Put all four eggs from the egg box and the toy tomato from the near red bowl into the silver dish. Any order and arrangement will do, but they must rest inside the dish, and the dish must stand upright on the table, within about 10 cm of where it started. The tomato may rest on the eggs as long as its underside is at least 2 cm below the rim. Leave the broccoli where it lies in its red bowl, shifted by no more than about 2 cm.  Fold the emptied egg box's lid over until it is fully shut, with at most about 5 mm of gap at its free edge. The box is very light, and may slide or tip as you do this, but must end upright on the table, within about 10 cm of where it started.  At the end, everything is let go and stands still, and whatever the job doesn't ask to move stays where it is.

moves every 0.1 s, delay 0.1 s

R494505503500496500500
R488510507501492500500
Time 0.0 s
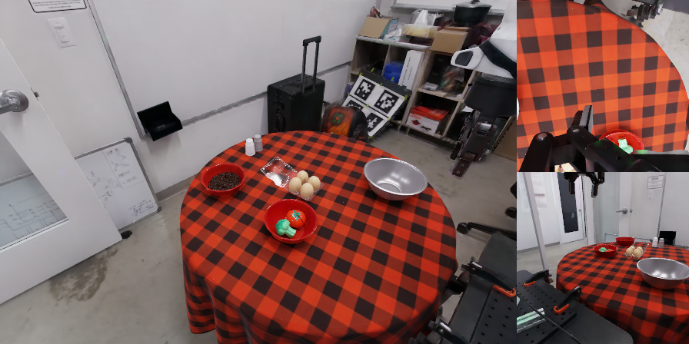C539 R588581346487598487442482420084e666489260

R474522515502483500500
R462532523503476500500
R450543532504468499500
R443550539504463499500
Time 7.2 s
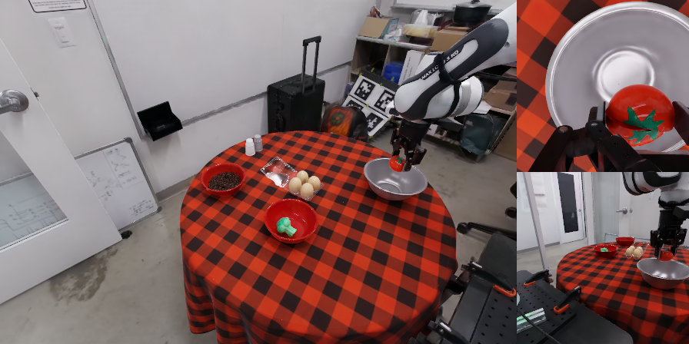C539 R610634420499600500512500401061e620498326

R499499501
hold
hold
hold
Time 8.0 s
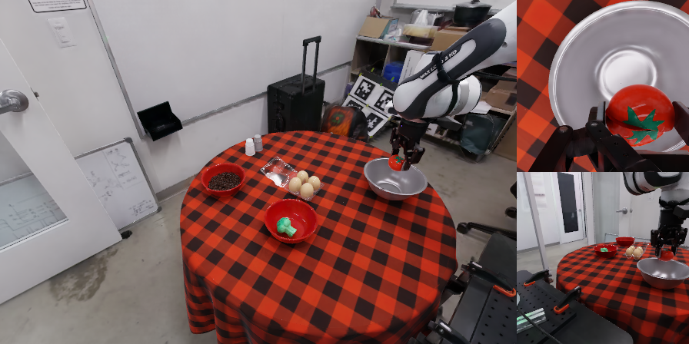C539 R610634421500600500510500401061e619499326

R502534497
R502548499
R501553501
R501554502
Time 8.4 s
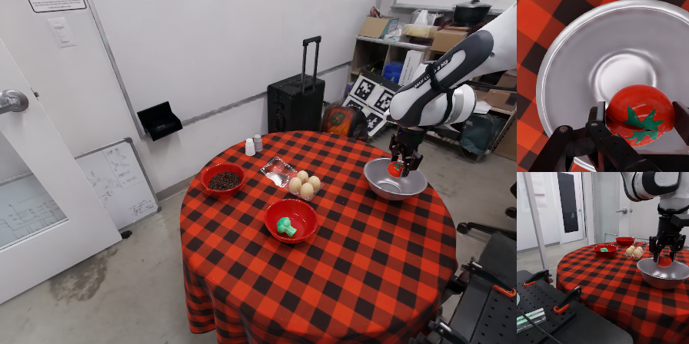C539 R610642419500600498508498400061e617502329

R501544504
R500534506502498501490
R500520507502498501516
R499510506502497502516
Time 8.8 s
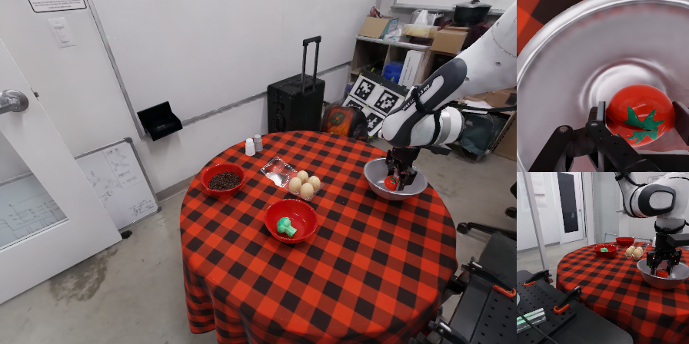C539 R611655418502600498508498400061e614508336

R498503506502497502516
R498500505502497502510
R499500504502498502500
R499501503502498502500
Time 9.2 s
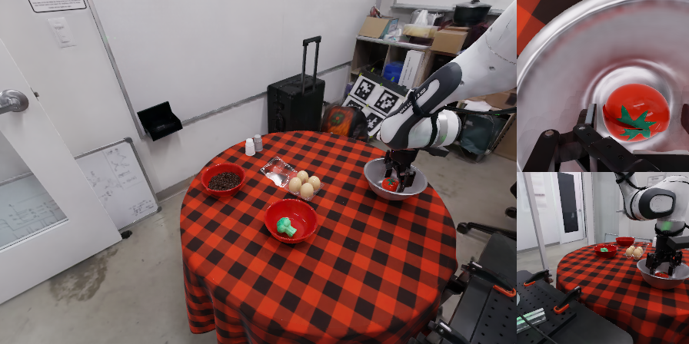C539 R611656419502600498509498400076e614510337

R500501501501498502500
hold
hold
hold
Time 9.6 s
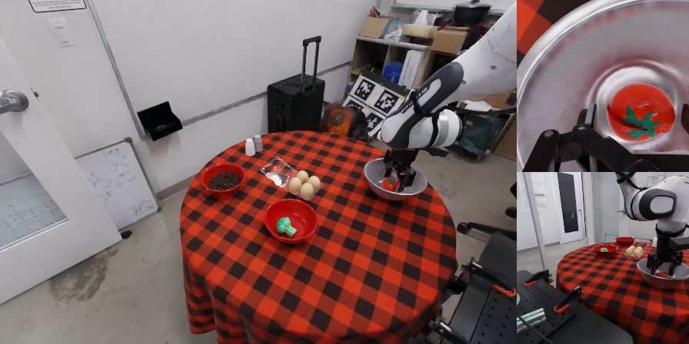C539 R611657420500600499510499401077e615510337

hold
R499500498
hold
hold
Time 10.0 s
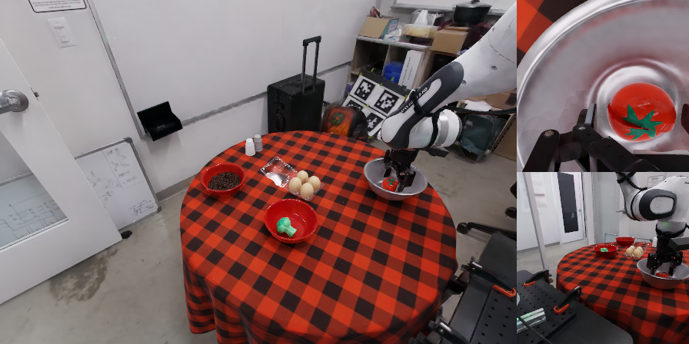C539 R610657420500600499511499401077e616509337

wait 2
R500490499
R500481500
R500459499
R501439498
R482433496
R462434494
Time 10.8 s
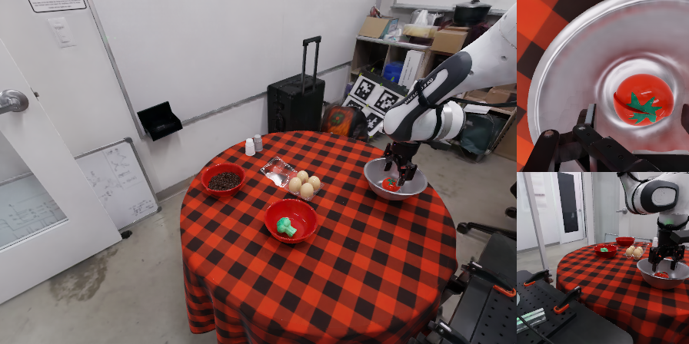C539 R609648422498600501511501401077e616506334

R438456493499501498495
R423478494499501497495
R416496498498501496494
R414506503498502495500
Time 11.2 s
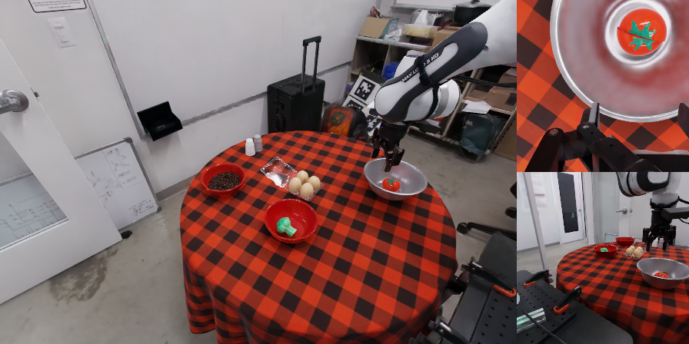C539 R590634420496600501512502401071e614500326

R415510508498502495495
R415511512499502495500
R421511514499502495500
R425511515499502494500
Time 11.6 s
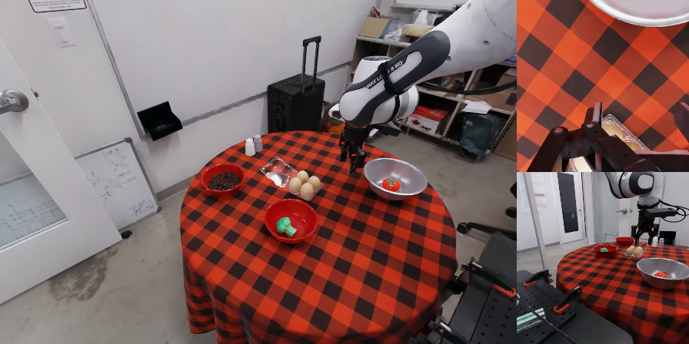C539 R563635419495600500512501401066e605505327

R442510515500502494500
R457509515500502494500
R477507513500502495500
R491505511500502495500
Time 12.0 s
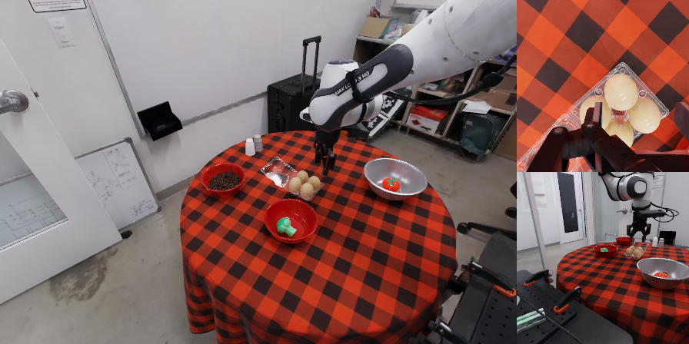C539 R544637420496600500512500401066e598513329

R500503509500502495500
R503502507500502495500
R504502506500502495500
R504502506500502495500
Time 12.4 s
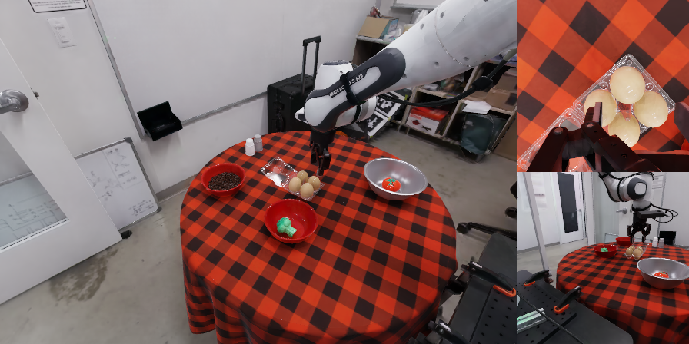C539 R542637422496600500512500401066e596515330

R503502505500501496500
R502502504500501497500
R501501503
hold
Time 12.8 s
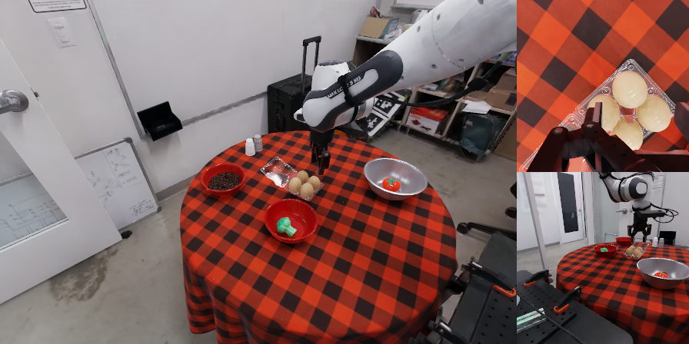C539 R543638423500600500511500401066e595516331

hold
hold
hold
hold
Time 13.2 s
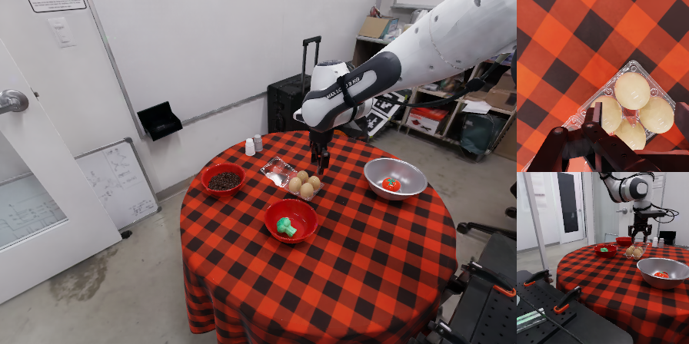C539 R543638423500600500510500401066e595517332

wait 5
R501507497
R501514496
R501528495
R501540496
R499542498
R498541499
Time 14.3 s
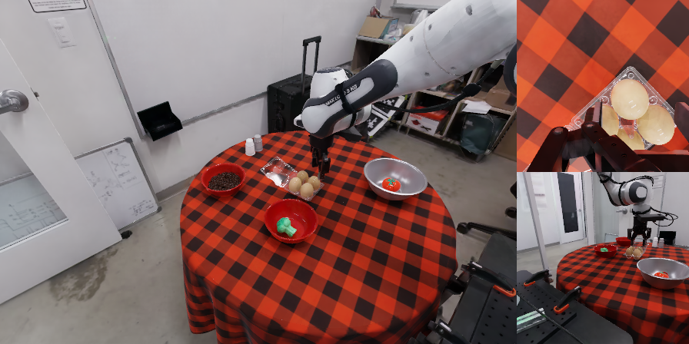C539 R544644422502600499510499401066e594519332

R496533500
R495527501501500503500
R494517502501500503500
R494510503501500504500
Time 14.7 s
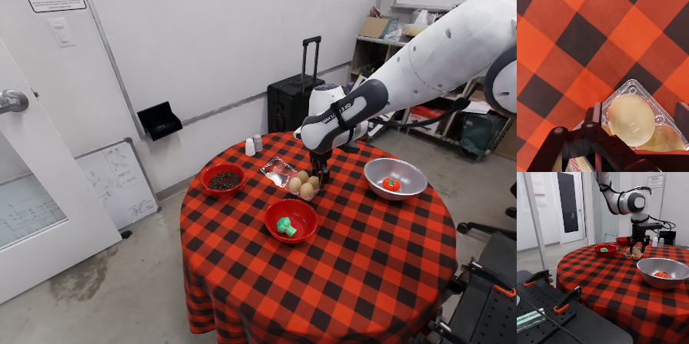C539 R545653421503600499511499401066e592524334

R493505504501500504500
R493503504500500504500
R494503503500500504460
R494503503500500504460
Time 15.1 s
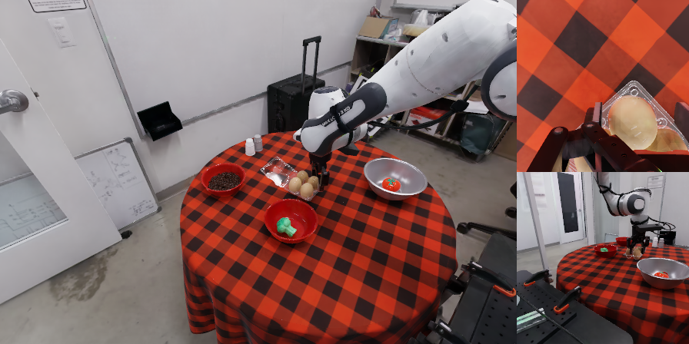C539 R545654421503600500511499401064e592524335

R495503503500500503460
R497503502500500502460
R498502501500500501460
R498502500500499501460
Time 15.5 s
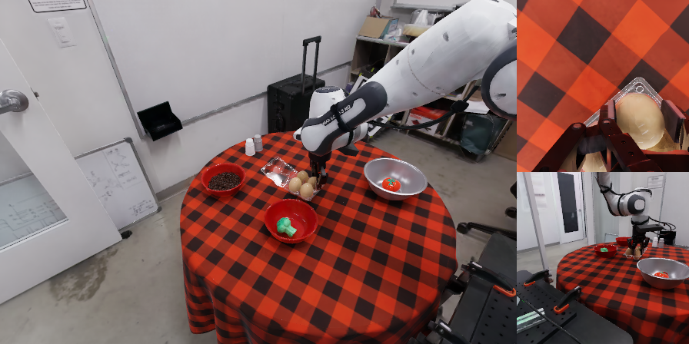C539 R544655422501600500510500401044e592525335

R498493500500499501460
R499484500
R500461499
R503439498
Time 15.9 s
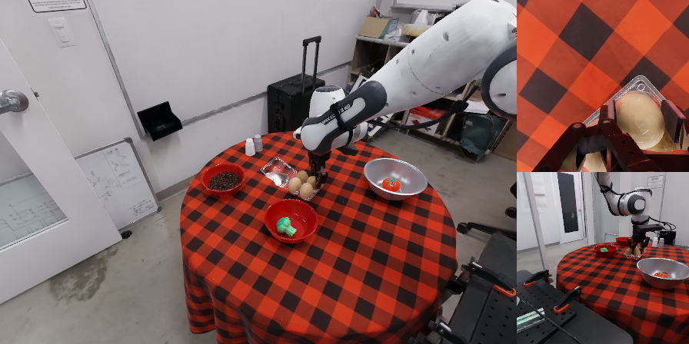C539 R543654423500600500511500401044e593524335

R525426495
R548421491
R578441487498500497490
R598463481498500496490
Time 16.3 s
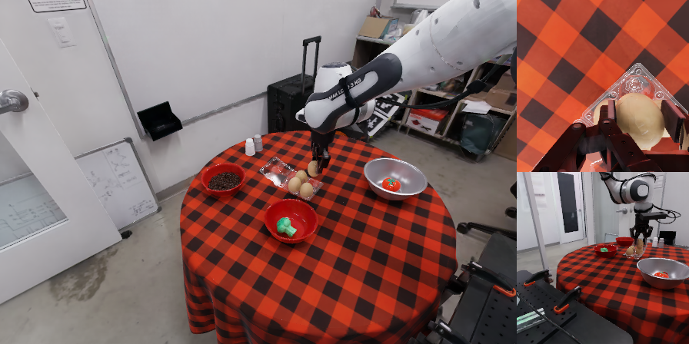C539 R545637426497600502511502401044e597516332

R608483476498500496490
R609492474499499496490
R602495474
R594493475
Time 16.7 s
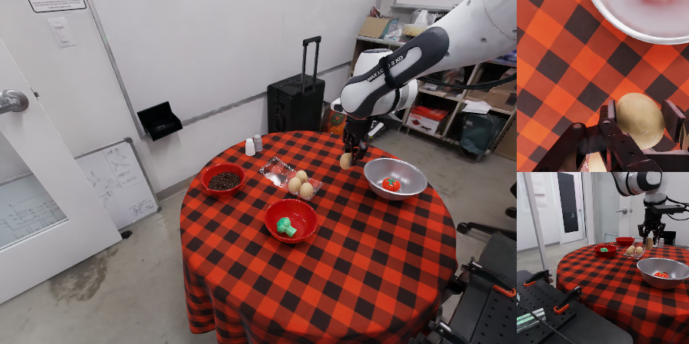C539 R574632425498600500510500400044e608505329

R573491477
R556490479
R533489481
R518490484
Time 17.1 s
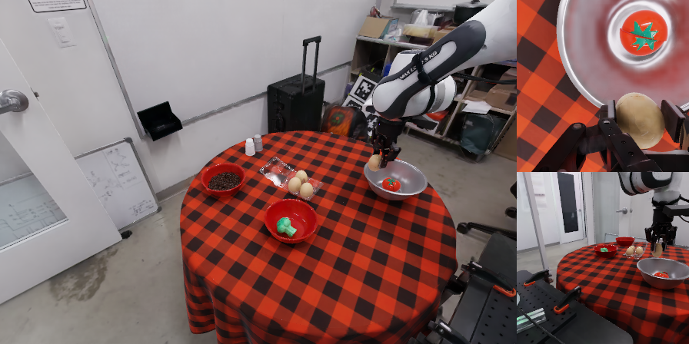C539 R595633422499600500510500401044e616500327

R510491486
R508492488
R507492488
R507492489
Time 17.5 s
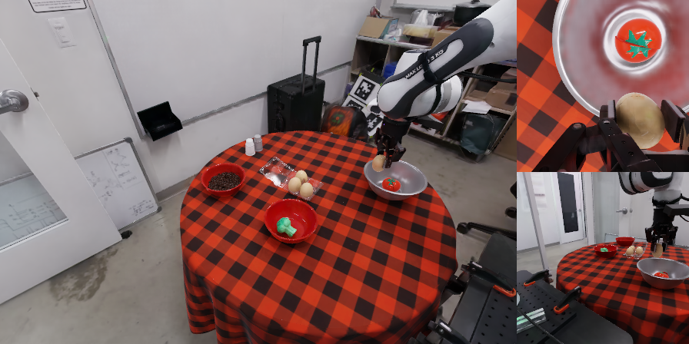C539 R596632421499600500511500401044e617499326

R506492490
R504493492
R503496495
R501499498
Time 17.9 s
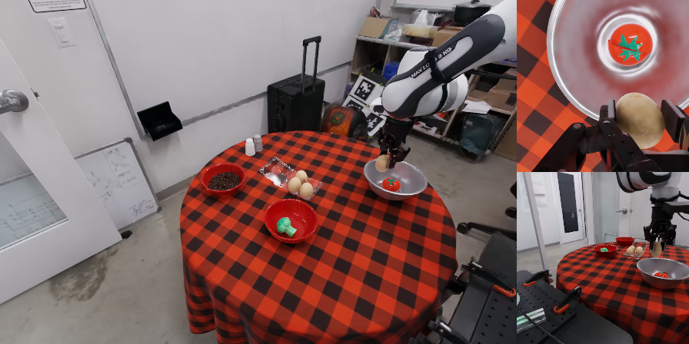C539 R598630419500600500513500401044e618497324

hold
R500502502
R500502503
R500502503
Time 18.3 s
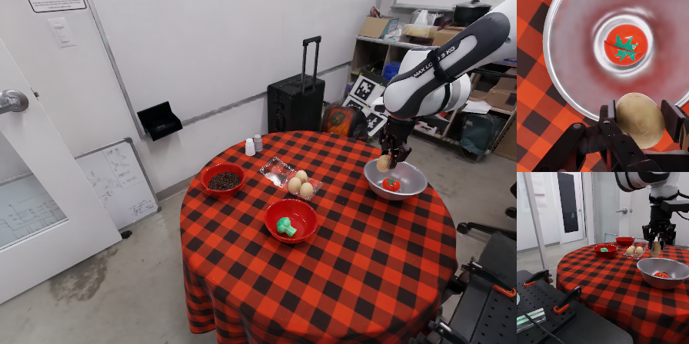C539 R598630418500600500511500401044e619496323

R500502503
R500502503
R500502503
R500502503
R499502503
R499502503
R500509503
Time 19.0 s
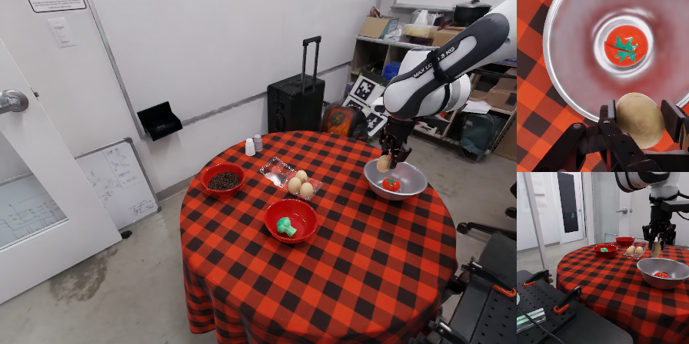C539 R598630418500600500511500401044e618497323

R502516503
R502531502
R502543502
R500547501
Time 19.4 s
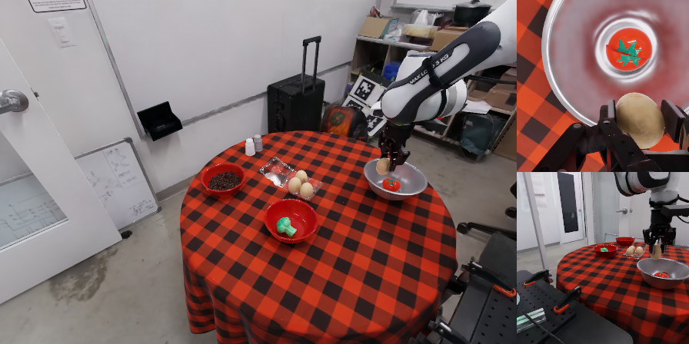C539 R599635418502600501511501401044e617499326

R498546501
R496537501499500503490
R495529502499500504490
R495517503499500504520
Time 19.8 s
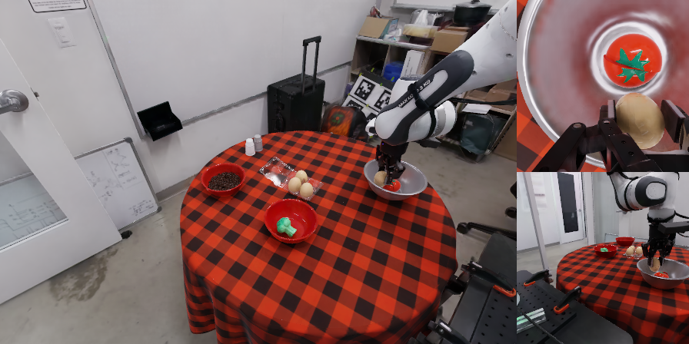C539 R600648418504600501511500401044e614505331

R495508503499499504520
R495502502499499504520
R495499501499499505513
R495499500499499505500
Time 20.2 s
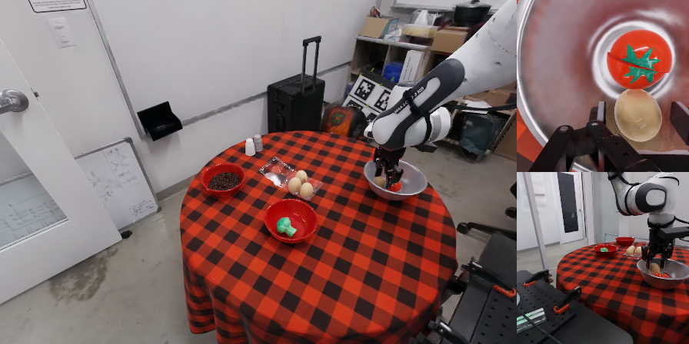C539 R600651419504600501510500401062e613507334

R496499499499499504500
R497499499499499503500
R498499499
R498499499
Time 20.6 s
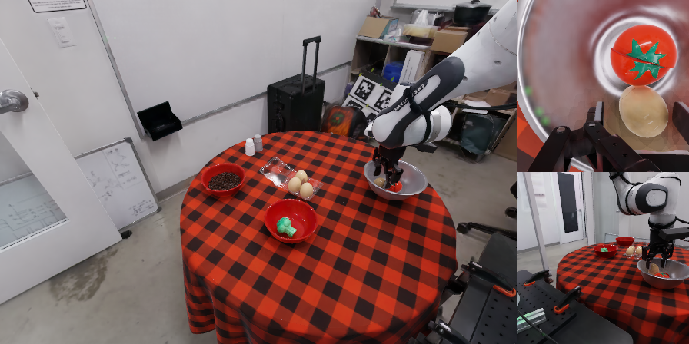C539 R599651419501600500511500401064e614507334

R499499498
R500499498
R500499498
R501499499
R501499499
R501499499
R501499499
R501499499
R501490499
R501481499
R496460499
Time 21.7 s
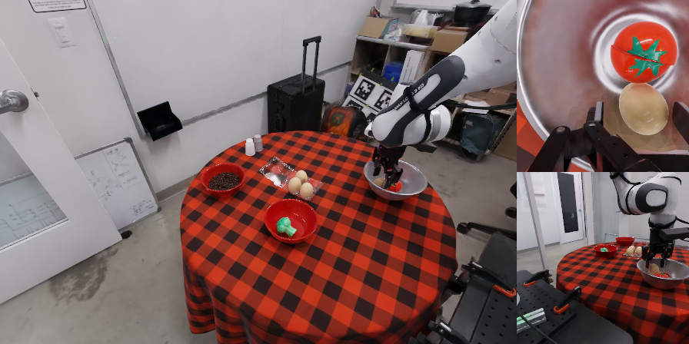C539 R599651419500600500511500401064e614506334

R492442499
R467449499
R443462499
R422484498501501497500
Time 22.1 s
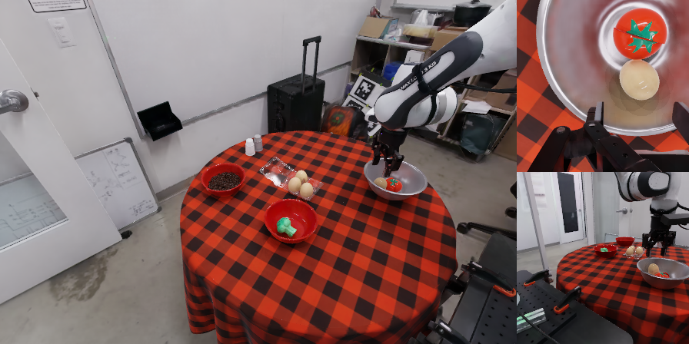C539 R593637419497600499512500401064e615502329

R412502500501501496500
R410513503501501496500
R411518508501502495500
R412520511501502495500
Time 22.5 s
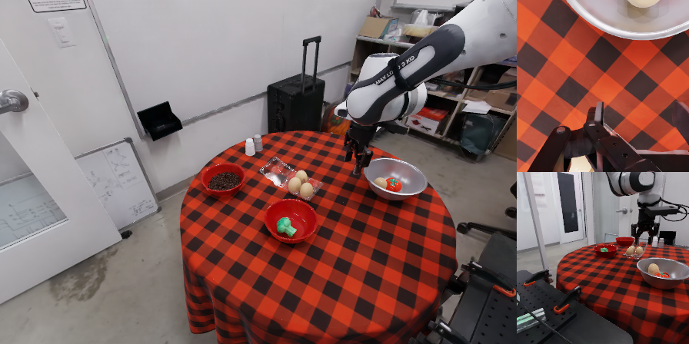C539 R566633417496600499513500401064e608503326

R412520514501502495500
R415519514501502495500
R420518515502502495500
R437517515502502495500
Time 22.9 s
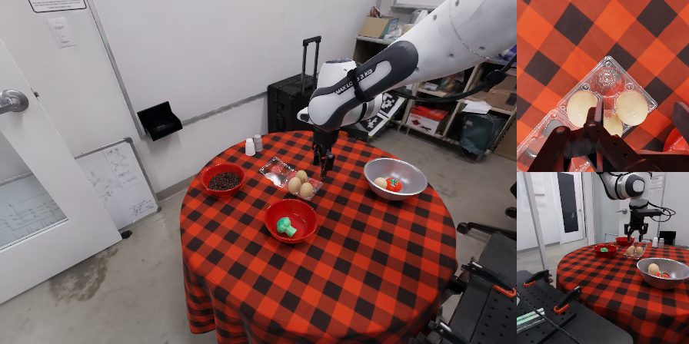C539 R540635416496600498513498401064e598512329

R452516515503502496500
R472514514503502496500
R487512512503502496500
R495510509502502496500
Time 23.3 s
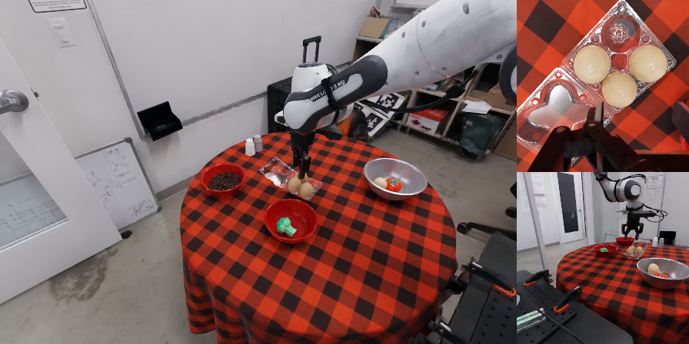C539 R526637418496600498513498401064e592521331

R498508507502502496500
R500508506502502496500
R500508506502502496500
R500508505502501496500
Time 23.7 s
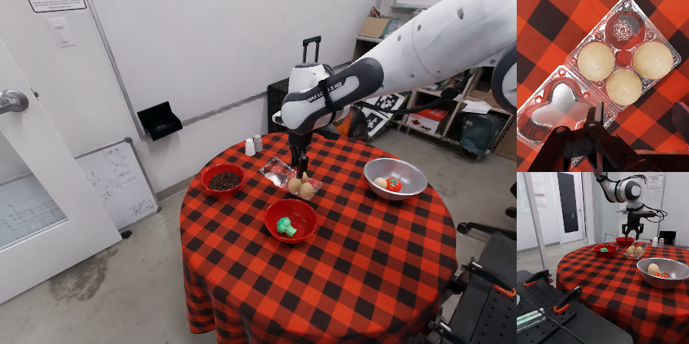C539 R525638419498600498512498401064e591523332

R500506503
R499503502
hold
hold
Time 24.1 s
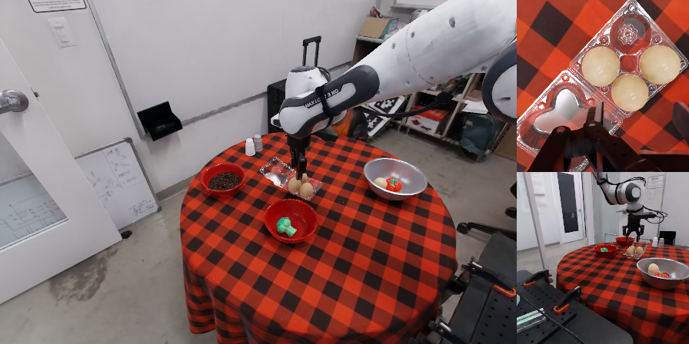C539 R525640420500600499511499401064e590525333

R500498499
R501498499
R502499499
R502499499
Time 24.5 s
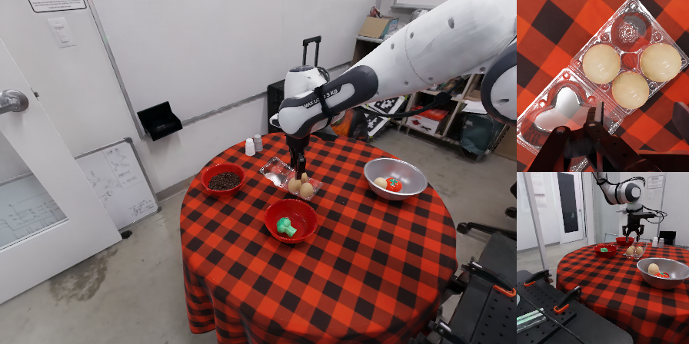C539 R525640421501600500511500401064e589525333

R502500499
R501500498
R501500498
R501500498
R501506498
R500512497500498501500
R500524498
R498534499500497501500
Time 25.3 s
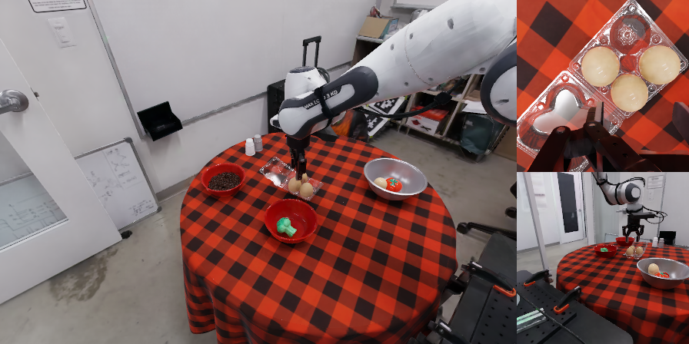C539 R525641420501600499511499401064e589526333

R497537501501497502500
R495536502501497502500
R494530503501497502500
R493524503501497503500
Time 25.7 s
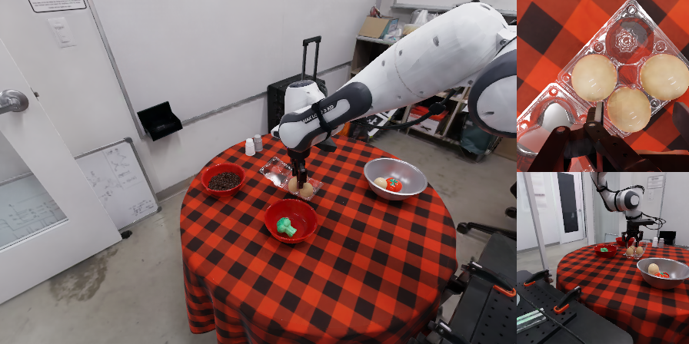C539 R527650419503600499511499401064e588529334

R492515505501497503500
R492508505501498503500
R492504506501498503500
R492503506501498503500
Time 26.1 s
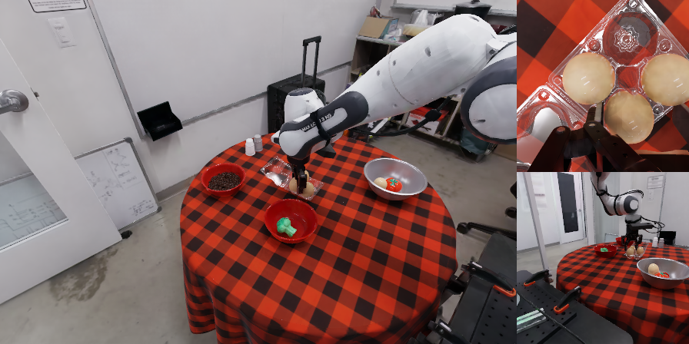C539 R527654419503600499512499401064e587532335

R493503506500498503460
R493503505500498503460
R494503504500498503460
R496503503500499503460
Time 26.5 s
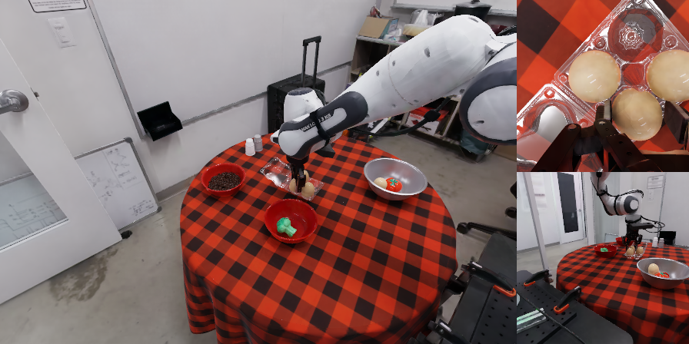C539 R526654419502600500513500401047e587532335

R497503502500499502460
R498503500499500501460
R499494500500500501460
R499485499
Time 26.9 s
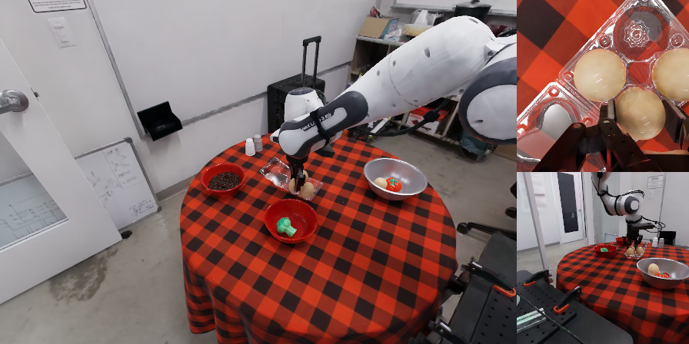C539 R525654420500600500514500401044e587532336

R500464499
R501443498
R520428496
R541420493
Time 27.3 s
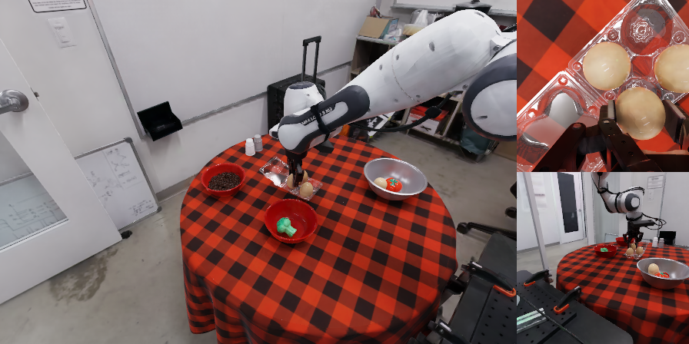C539 R523648422498600502514502401044e589530335

R570438491498500498490
R592459487497500497490
R605479483497500496490
R608490481498500497490
